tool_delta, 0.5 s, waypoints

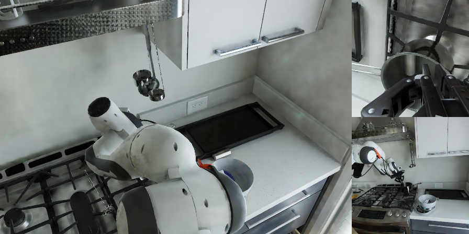R -166 828 775, 14 92 36, -73 34 -59, 14. Camera 1035, 0 64 76, 100 0 0

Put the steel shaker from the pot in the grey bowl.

R454481534502502499501
